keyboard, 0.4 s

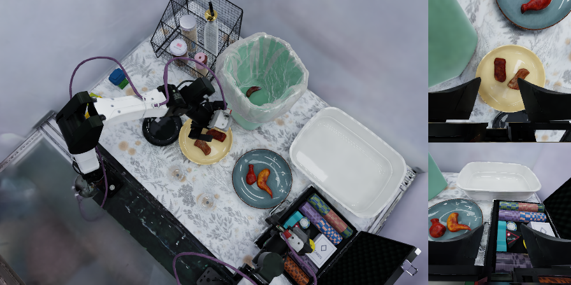R 261 874 -42, 71 16 69, 71 -11 -70, 91. L -7 892 274, 61 75 -26, -39 0 -92, 89. Camera 963, 0 97 24, 100 0 0

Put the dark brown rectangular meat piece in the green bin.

L> d13 f28 s7 x27
